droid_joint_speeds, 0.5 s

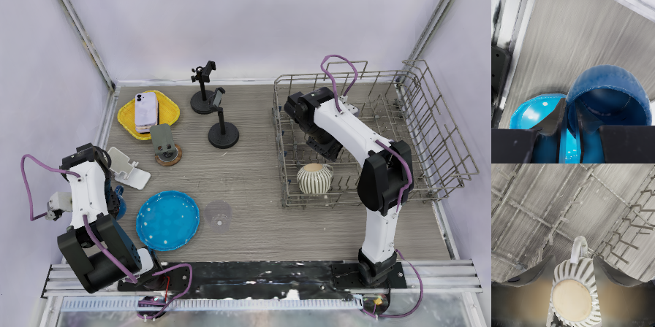R joints 28 113 101 -87 36 80, 329 -211 143, 17 -57 -81, -78 -58 25, 42. L joints 27 75 57 -76 -25 -88, 147 424 114, -25 35 -90, 91 41 -9, 7. Camera -173 32 968, 50 1 -87, -1 -100 -1

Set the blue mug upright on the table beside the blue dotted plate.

[0.00, -0.01, -0.01, 0.01, 0.00, 0.00, 0.52, 0.01, 0.02, -0.12, 0.09, 0.01, 0.02, 1.00]
